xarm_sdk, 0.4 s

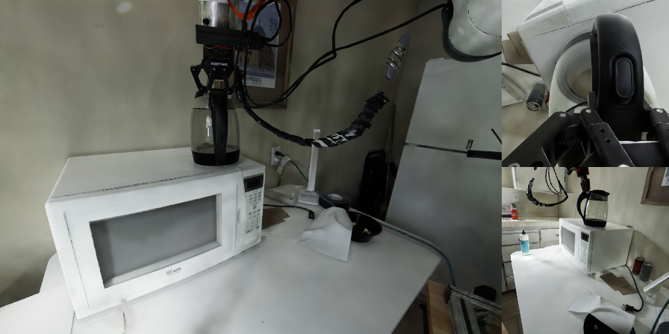R 697 53 499, 22 -17 -96, 57 82 -2, 39. Camera 256 465 501, 58 -76 -29, -78 -62 4
arm.set_servo_cartesian([697.4, 53.3, 498.8, -179.0, 16.5, 145.5])
arm.set_gripper_position(372)

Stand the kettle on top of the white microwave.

arm.set_servo_cartesian([709.6, 54.6, 515.0, -180.1, 18.6, 146.8])
arm.set_gripper_position(5)
